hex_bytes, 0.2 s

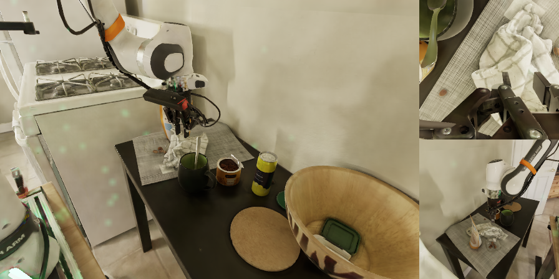R -79 391 657, 3 100 3, -86 1 51, 34. Camera 519, 3 53 85, 100 -5 0

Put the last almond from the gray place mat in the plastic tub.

7A171E83A81183A6FE8EB
